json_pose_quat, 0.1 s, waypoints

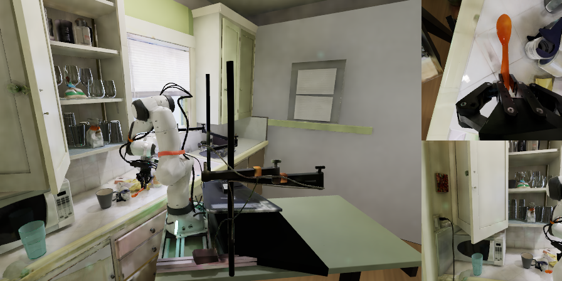R 263 -380 68, 13 20 -97, 91 -40 3, 19. Camera -94 1001 715, -7 -97 -23, -100 8 0
{"arm": {"position": [0.263, -0.380, 0.068], "rotation": [0.051, -0.831, -0.544, -0.109], "gripper": 0.019}}

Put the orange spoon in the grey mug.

{"arm": {"position": [0.257, -0.368, 0.084], "rotation": [0.061, -0.831, -0.541, -0.113], "gripper": 0.000}}
